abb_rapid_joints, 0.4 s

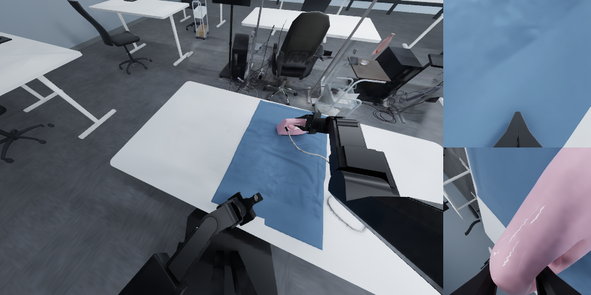R joints -32 23 -9 -52 -90 -40 54, 678 -371 82, 65 49 -58, -69 7 -72, 34. L joints -17 -5 -39 101 -9 -24 -41, 283 -88 14, 31 -61 -72, -89 -45 0, 0. Torso joints 38. Base. Camera 217 26 590, 51 1 -86, 1 -100 -1
T_ROB_R: MoveAbsJ [-31.7,22.6,-9.5,-51.5,-89.7,-39.7,54.0], vmax, fine, tool0;
T_ROB_R: g_MoveTo 33.7;
T_ROB_L: MoveAbsJ [-17.4,-4.9,-38.8,101.2,-9.4,-23.8,-40.6], vmax, fine, tool0;
T_ROB_L: g_MoveTo 0.0;
Set_torso [37.8];
Set_base [0.0,0.0,0.0];

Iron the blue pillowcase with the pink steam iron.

T_ROB_R: MoveAbsJ [-34.1,20.5,-6.4,-49.4,-88.5,-38.4,54.9], vmax, fine, tool0;
T_ROB_R: g_MoveTo 0.0;
T_ROB_L: MoveAbsJ [-17.2,-4.7,-38.9,100.7,-9.5,-23.9,-41.0], vmax, fine, tool0;
